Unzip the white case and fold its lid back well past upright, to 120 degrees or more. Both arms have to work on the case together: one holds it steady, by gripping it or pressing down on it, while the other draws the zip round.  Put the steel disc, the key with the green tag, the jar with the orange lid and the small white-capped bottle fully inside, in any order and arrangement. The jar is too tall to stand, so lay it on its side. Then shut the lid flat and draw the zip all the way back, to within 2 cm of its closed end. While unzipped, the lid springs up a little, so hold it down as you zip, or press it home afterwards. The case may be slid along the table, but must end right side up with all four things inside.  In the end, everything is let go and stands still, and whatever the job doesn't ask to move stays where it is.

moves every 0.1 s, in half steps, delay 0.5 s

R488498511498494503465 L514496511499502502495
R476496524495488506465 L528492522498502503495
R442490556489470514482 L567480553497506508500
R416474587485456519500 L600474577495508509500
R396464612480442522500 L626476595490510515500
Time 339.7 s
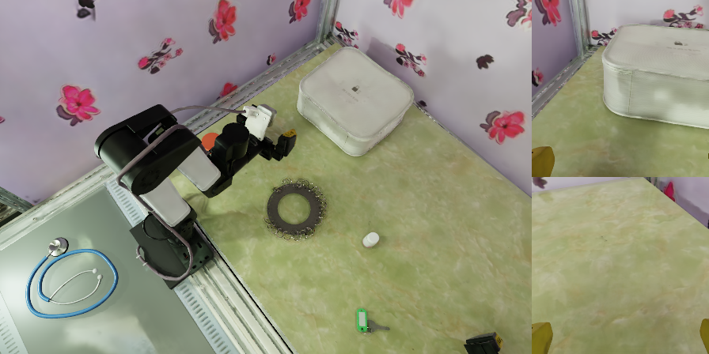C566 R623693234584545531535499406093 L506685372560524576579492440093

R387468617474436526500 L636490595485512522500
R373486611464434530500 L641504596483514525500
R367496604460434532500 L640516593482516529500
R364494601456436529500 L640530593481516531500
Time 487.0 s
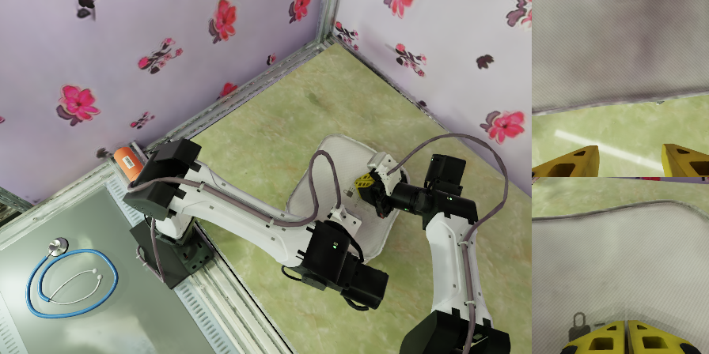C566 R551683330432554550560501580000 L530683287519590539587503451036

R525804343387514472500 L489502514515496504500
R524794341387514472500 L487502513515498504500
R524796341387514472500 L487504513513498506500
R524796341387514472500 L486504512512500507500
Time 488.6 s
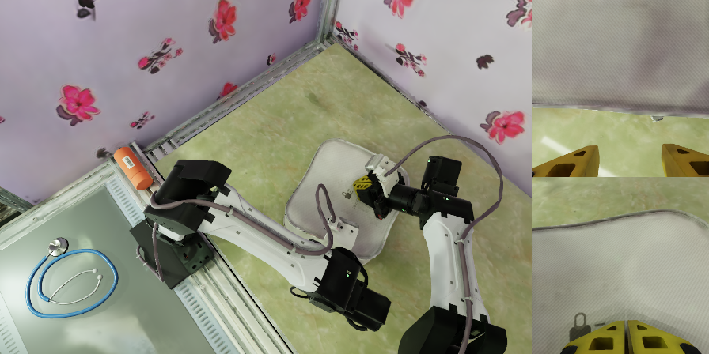C566 R551686330432554549560502580000 L532685288520585549592501461036

R524794341387514472500 L528572500
R524794341387514472500 L535566505
R524796341387514472500 L535544507497502495500
R524796341387514472500 L530530511497502495500
R524794341387514472500 L525518520499502494500
R524794341387512472500 L523512523503502492500
R524796341387514472500 L520508526506500492500
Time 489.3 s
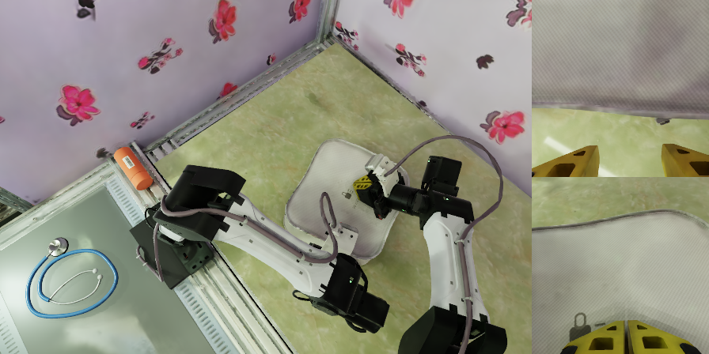C566 R551686330432554549560502580000 L533694288518585550592504461036

R524794341387514472500 L519504528509498492500
R524796341387514472500 L510504529509496495500
R524796341387514472500 L502504532511492496500
R524796341387514472500 L490504538511486496500
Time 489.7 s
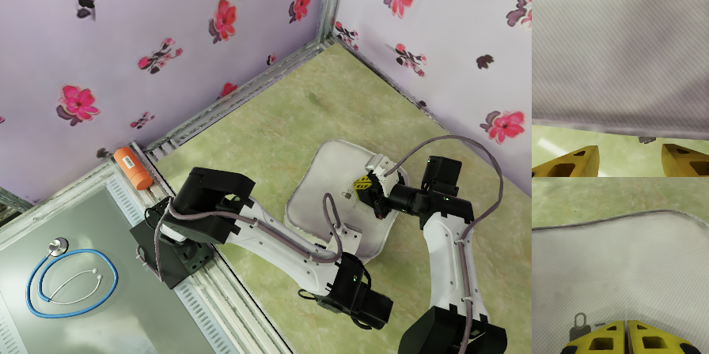C566 R551686330432554549560502580000 L536695289519585550592502462036

R524796341387514472500 L478504544511482499500
R524796341387514472500 L470504548511480499500
R526794339387512472500 L463504550511480499500
R524796341386512470500 L457500555511486499500
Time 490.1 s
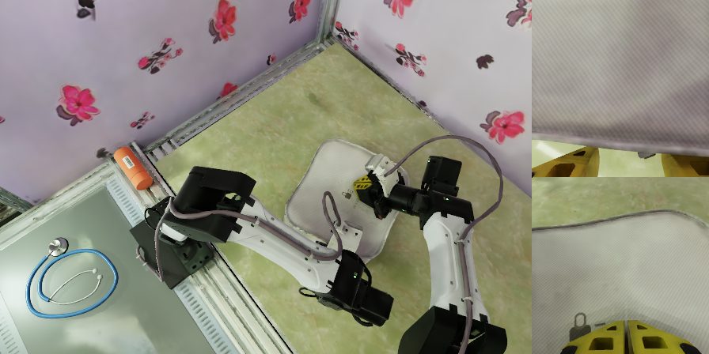C566 R551686330432554549560502580000 L537695290520584551592501462036

R526794339386514470500 L451494558510490497500
R526794339384514472500 L447490560508492496500
R524794338384514472500 L448490559508492496500
R524796338384514472500 L448490556508492496500
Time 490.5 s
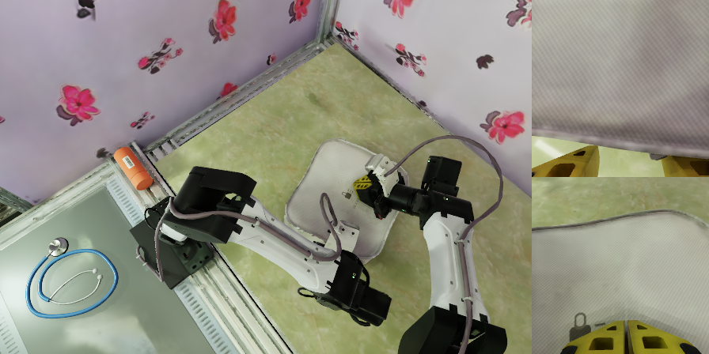C566 R551686330432554549560502580000 L535697291518583552594501466036

R524796338384514472500 L448490556508494496500
R524794338384514472500 L449490554507494498500
R524794338384514472500 L451490553507494498500
R524794338384514472500 L457490548507496498500
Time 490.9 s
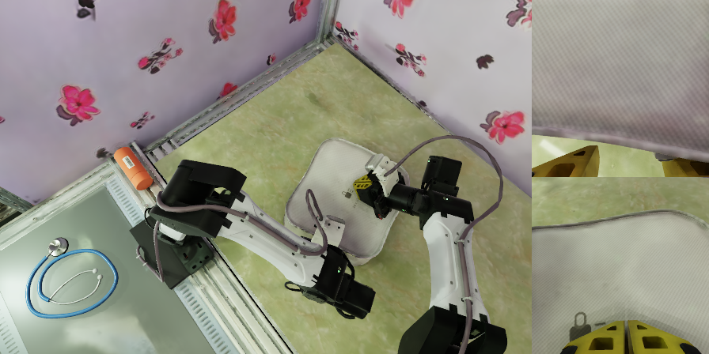C566 R551686330432554549560502580000 L527697295517583553595502468036

R522796337383514474500 L462492544507498498500
R522796337383514474500 L469492539507504498500
R522794337383514474500 L476492537507510498500
R522794337383514474500 L481492534507520498500
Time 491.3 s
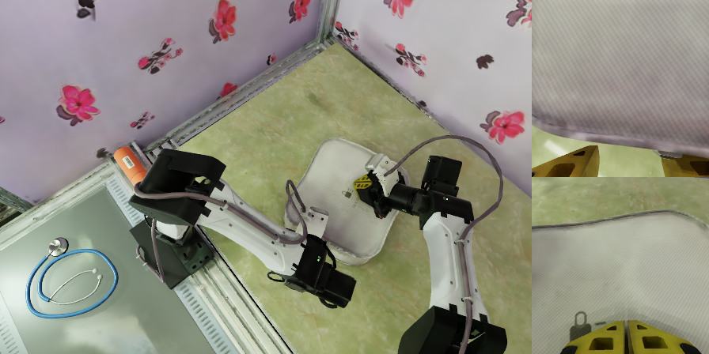C566 R551686330432554550560501580000 L519697300516583554595502469036

R524796335383514474500 L488492531505528497500
R524796335383514474500 L496490528504536495500
R522796337383514474500 L507490523502542491500
R522794337383514474500 L515488520500548490500
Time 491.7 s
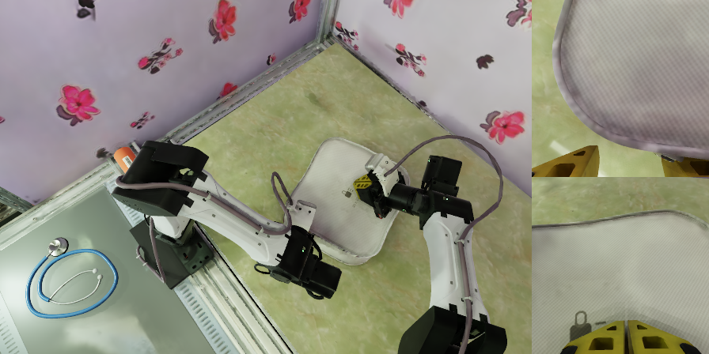C566 R551686331432554550560501580000 L513697303516582554594503467036

R524796335383514474500 L522488517500552490500
R524796335383514474500 L528484512499556489500
R524794335383514474500 L534484509496558486500
R524796335383514474500 L535484507497558485500
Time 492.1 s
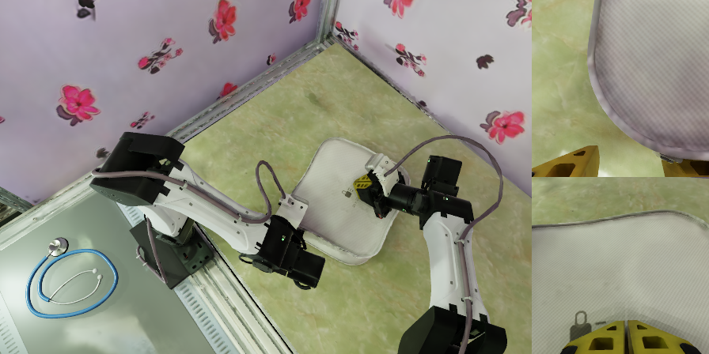C566 R551686331432554550560501580000 L509697307523582552589505454036

R524794335383514474500 L538482507497558485500
R524796335383514474500 L539480508498558483500
R524794335383514474500 L542476508499560482500
R522794337383514474500 L545474510501560480500
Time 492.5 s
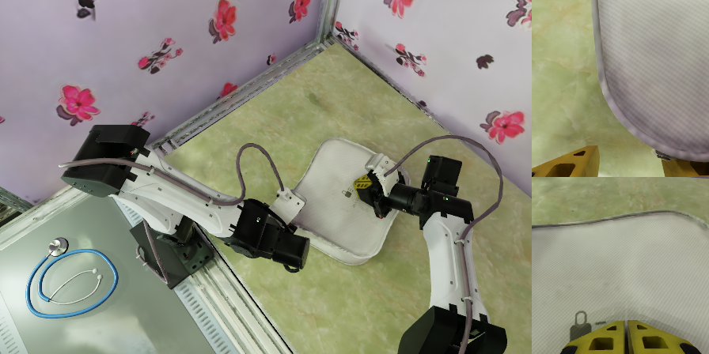C566 R551686331432554550560501580000 L507696310533583545575506434036

R524796335383514474500 L549472506500562477500
R524794335383514474500 L550470504501564476500
R524794335383514474500 L554468502503566474500
R524796335383514474500 L554466502504568472500
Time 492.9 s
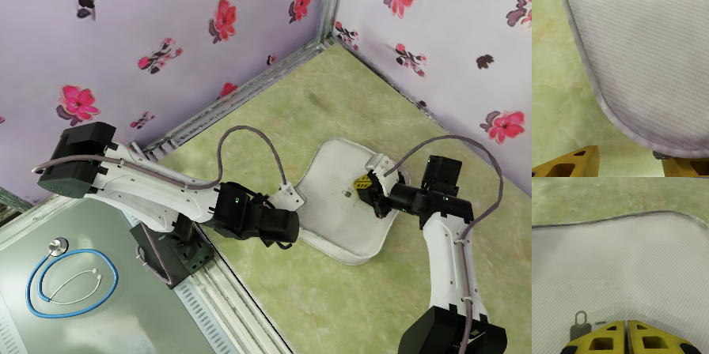C566 R551686331432554550560501580000 L507696313542584534557505418036

R522796337383514474500 L555466505505570471500
R524794335383514474500 L555466508505570471500
R524796335383514474500 L555466508508572471500
R524794335383514474500 L555468508508570471500
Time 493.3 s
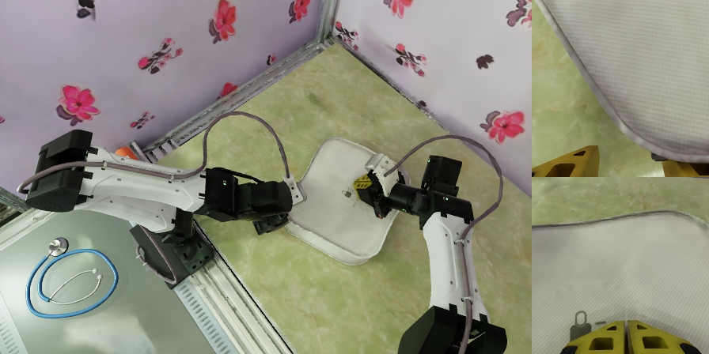C566 R551686331432554550560501580000 L507696316547585522536504407036

R524794335383514474500 L555468508507570472500
R524794335383514474500 L558464508504566472500
R524794335383514474500 L557464509503562474500
R522794337383514474500 L554466509503556474500
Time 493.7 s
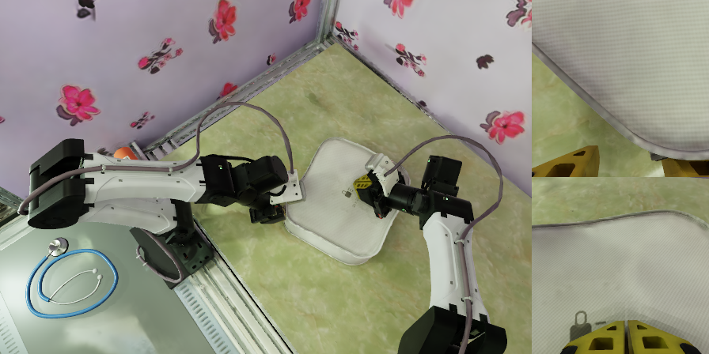C566 R551686331432554550560501580000 L508696319551586509512503401036

R524794335383514474500 L551466513501550476500
R524796335383514474500 L553466519503538474500
R524794335383514474500 L557464525503530474500
R524796335383514474500 L555462521502522471500
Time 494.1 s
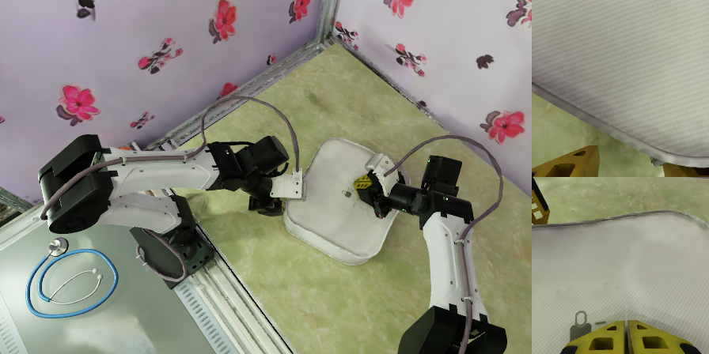C566 R551686331432554550560501580000 L510698322550586495487502401036

R524794335383514474500 L553460514504516470500
R522794337383514474500 L549460509502514468500
R524794335383514474500 L548460507501512470500
R524794335383514474500 L546460506501510470500
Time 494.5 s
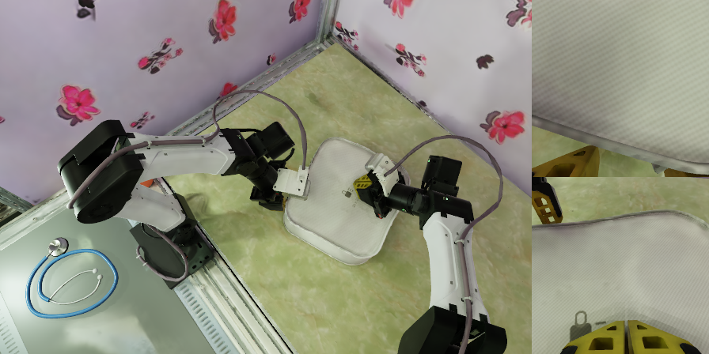C566 R551686331432554550560501580000 L511699325546587486472500404036

R522794337383514474500 L546462506501510470500
R524794335383514474500 L546464503500508472500
R524794335383514474500 L544466502501508473500
R524794335383514474500 L543468504500506474500
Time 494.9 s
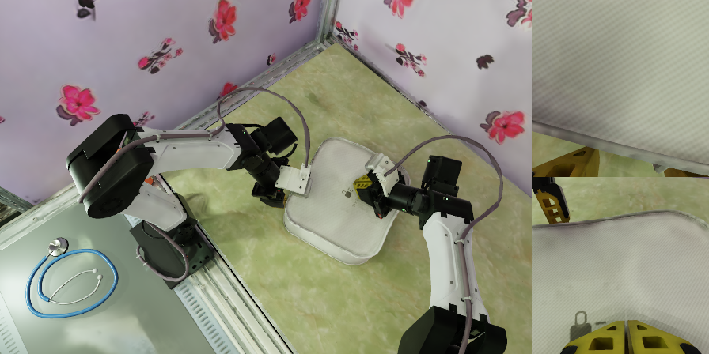C566 R551686331432554550560501580000 L512698326546588485469501405036

R524796335383514474500 L542468502501506476500
R524796335383514474500 L540468504501504476500
R522794337383514474500 L544470515502502478500
R522794337383514474500 L550472527501502480500
